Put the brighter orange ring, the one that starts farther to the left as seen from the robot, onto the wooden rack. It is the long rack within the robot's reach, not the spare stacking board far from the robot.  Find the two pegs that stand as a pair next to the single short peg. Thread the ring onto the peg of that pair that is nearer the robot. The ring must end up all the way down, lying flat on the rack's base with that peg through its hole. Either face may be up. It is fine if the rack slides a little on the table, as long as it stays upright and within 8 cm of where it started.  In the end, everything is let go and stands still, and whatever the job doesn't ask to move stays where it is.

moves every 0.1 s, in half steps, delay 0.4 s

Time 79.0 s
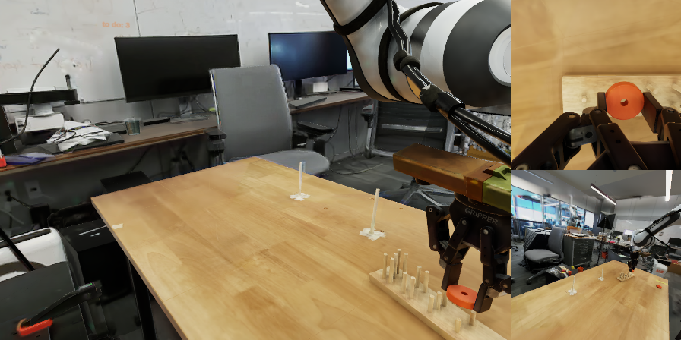C517 R560575338487599497461498592036e472444314

R511524504
R511520504
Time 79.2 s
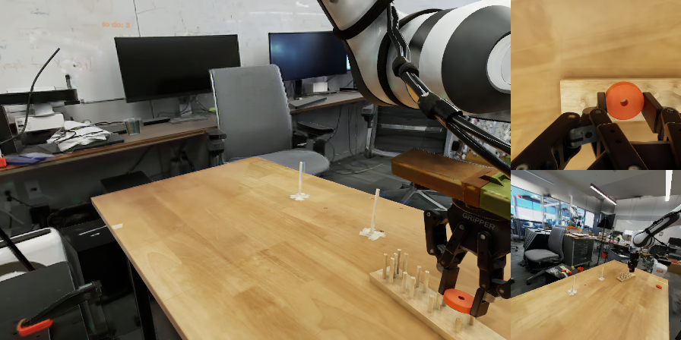C517 R559576338486599497461497592036e472444314

R513516503
R513512503
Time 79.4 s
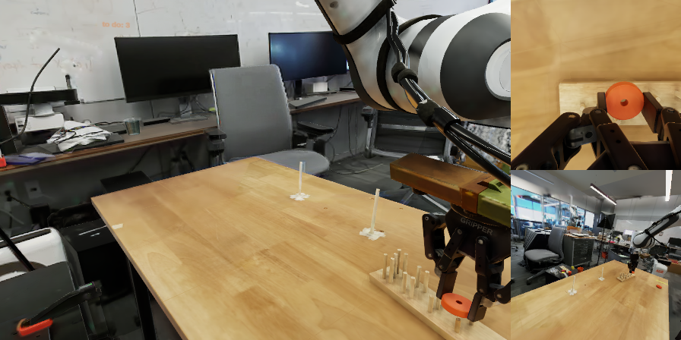C517 R559578338485599497461497592036e473445314

R513510503
R513510503
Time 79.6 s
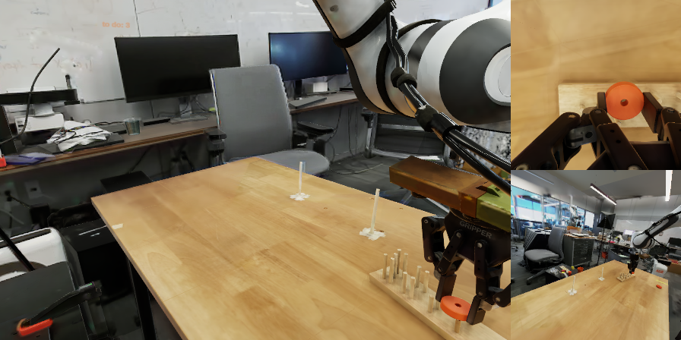C517 R558579338485599497461497592036e473445314

R513510503
R511510502
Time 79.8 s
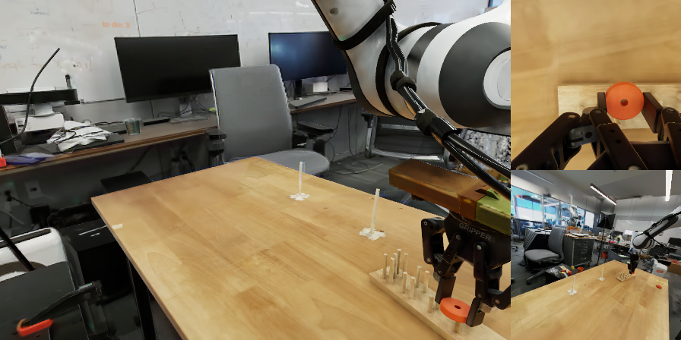C517 R558579338485599497461497592036e473446314

R507508502
R504504501
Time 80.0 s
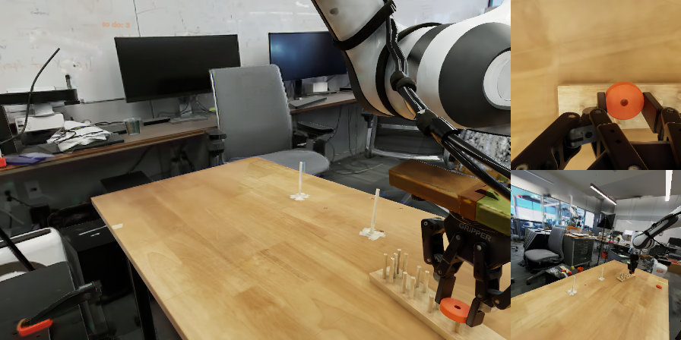C517 R558579338486599497461497592036e473446314

hold
hold
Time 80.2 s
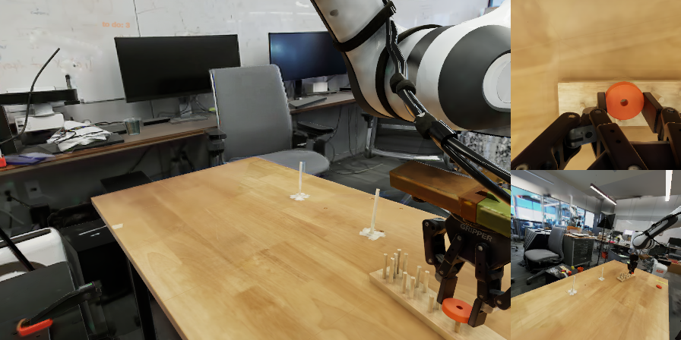C517 R559580338487599497461497592036e473446314

hold
hold
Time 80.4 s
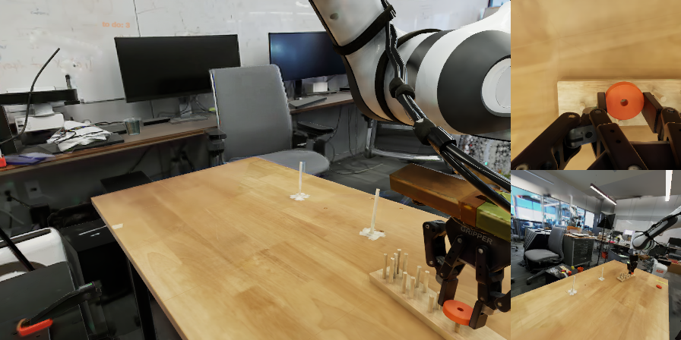C517 R560581338487599497461497592036e474446314

hold
hold
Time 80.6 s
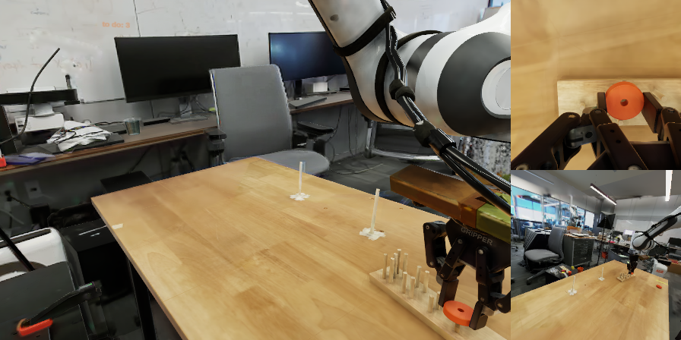C517 R560581338488599497461498592036e474446314

R498506499
R496510499
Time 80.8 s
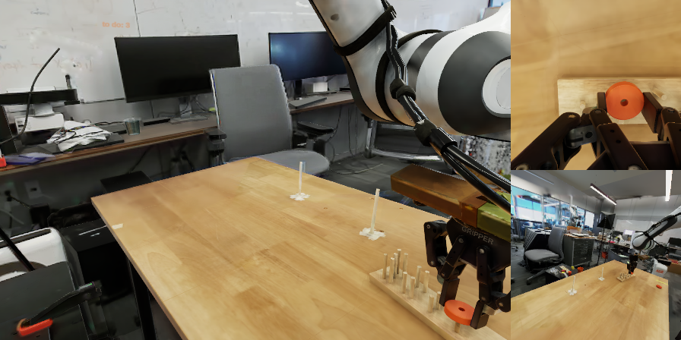C517 R560581338488599497461498592036e474446314

R496514499
R498518499
R500514498
R501508498
R501504498
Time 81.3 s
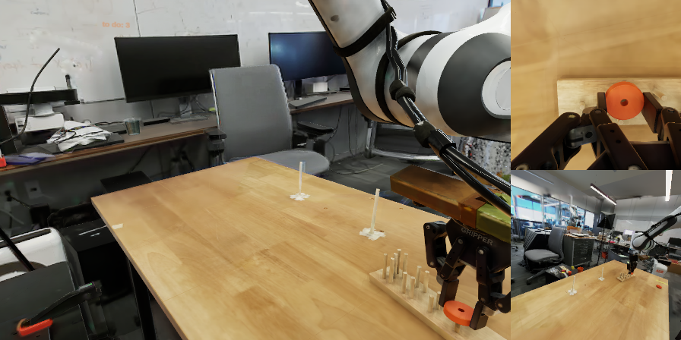C517 R560581338487599497461498592036e474447314

hold
hold
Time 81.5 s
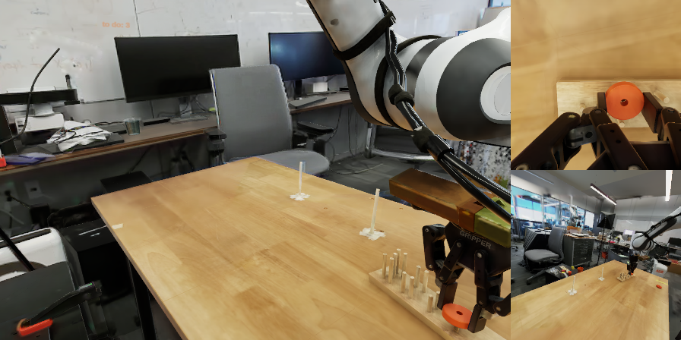C517 R560582338487599497461497592036e474447314

hold
hold
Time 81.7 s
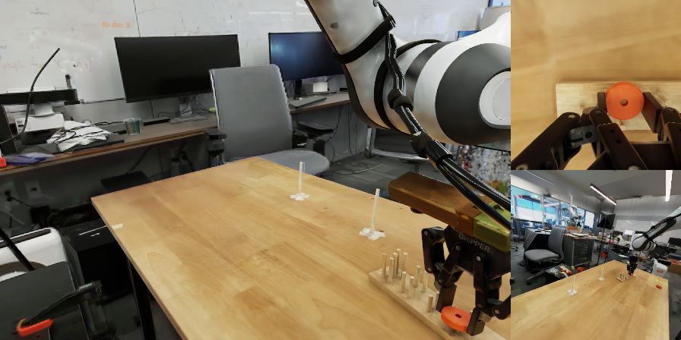C517 R559583338487599497461497592036e475448314

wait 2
R501504498
R500508500499500496490
R500512500
R498516499501500494490
R493516498501500494490
R491516496501500494490
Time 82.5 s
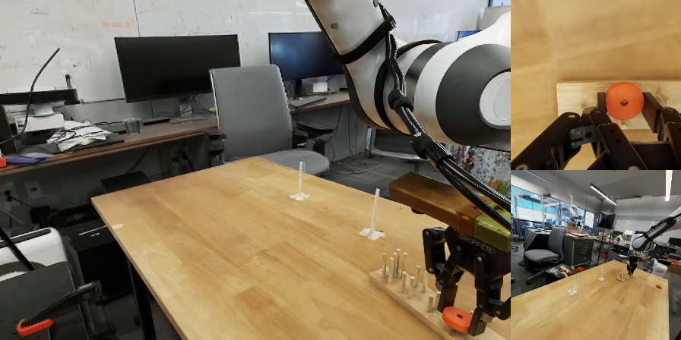C517 R560583338488599497461498592036e475448315

R489512496
R486508495501498494490
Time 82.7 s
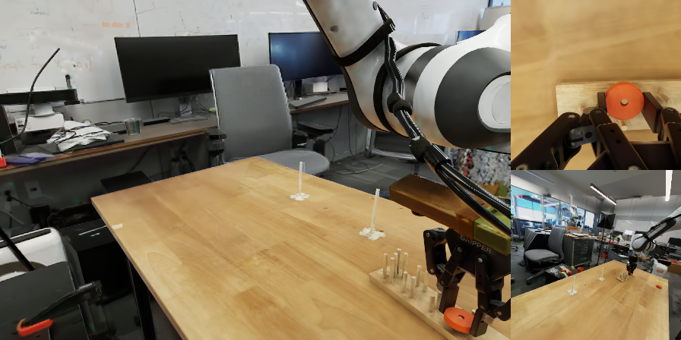C517 R561584339489599498461498592036e475448315

R487504497
R485502495
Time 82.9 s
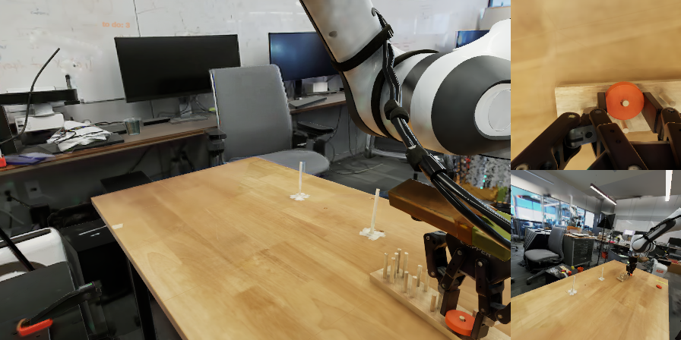C517 R561585339491600498462498592036e475449315

R482502494
R482502494
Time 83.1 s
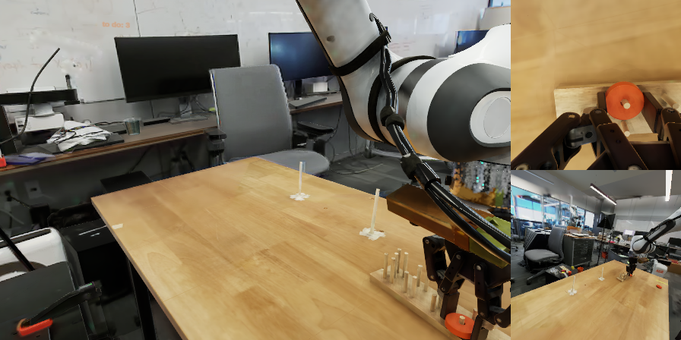C517 R561586339492600498462499592036e475449315

R482502494
R482502494
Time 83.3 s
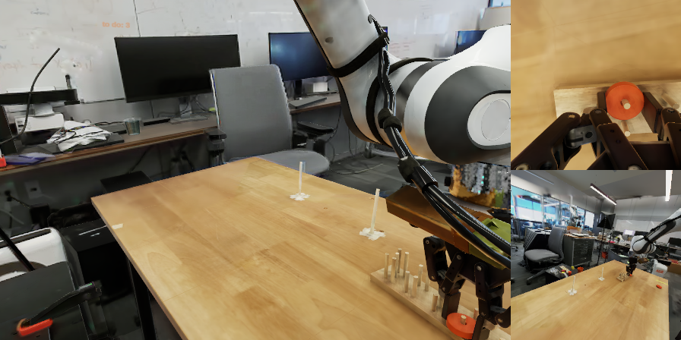C517 R562586339494600499461499592036e475449315

R482502494
R482502494
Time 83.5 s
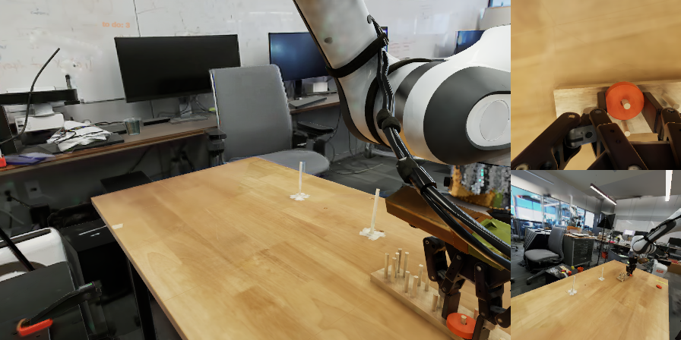C517 R562586339494600499461499592036e475448315

R486502495
R491502496
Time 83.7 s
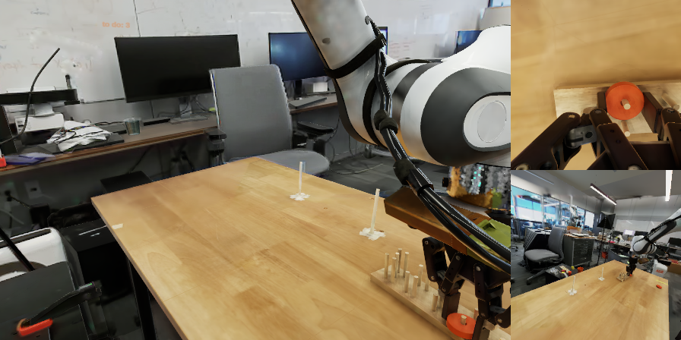C517 R562586339495600499461499592036e475448315

R493502498
R496502499
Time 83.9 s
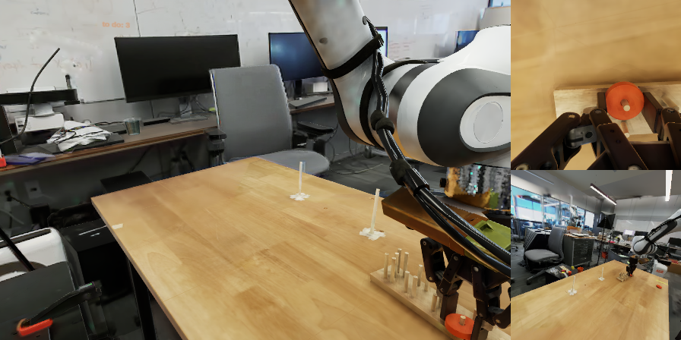C517 R561586339495600499461499592036e474448315

hold
hold
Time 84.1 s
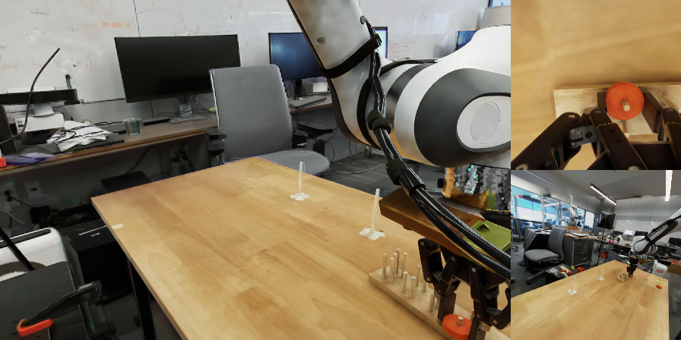C517 R560586338495600499461499592036e474447315

R498500499500500502514
R498500499500500502513
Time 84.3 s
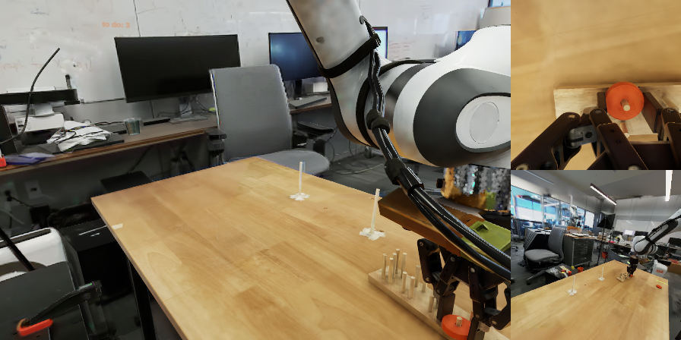C517 R560586338495600499461499592036e474447315

R498500499500500502513
R502498501500500502506
R506496501
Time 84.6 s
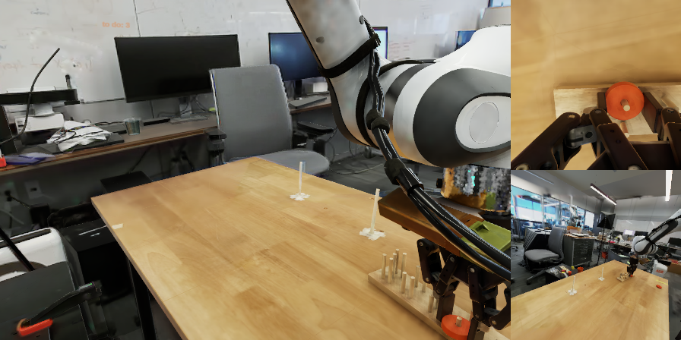C517 R560586338495600498461499592036e474447315

R507496502
R507496502
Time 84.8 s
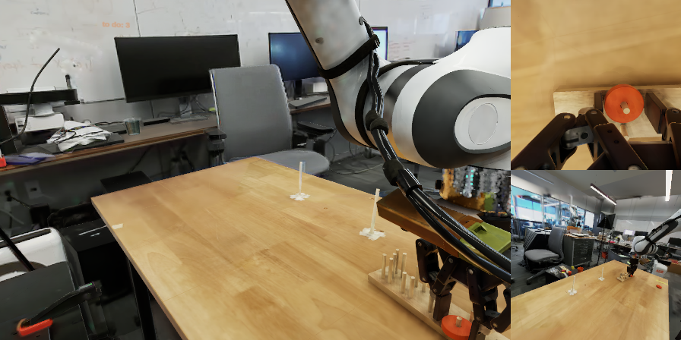C517 R559587338494600498461499592045e474447315

R507496502
R507496502
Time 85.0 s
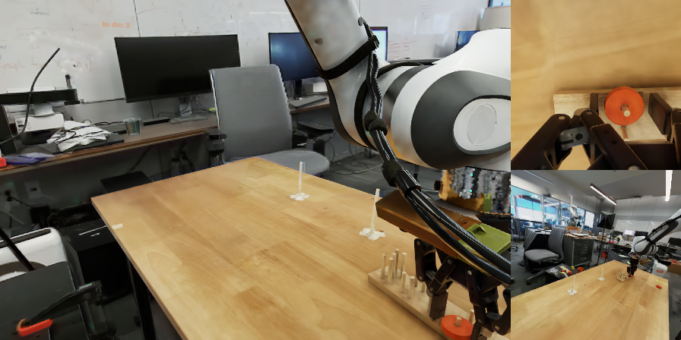C517 R559587338494600498461499592048e474447315

R509496504
R511496504
R511482504
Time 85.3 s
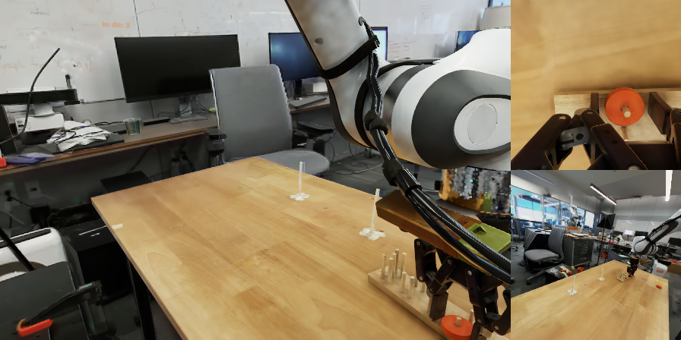C517 R559587338493600498461499592048e474447315

R509468504
R505442503
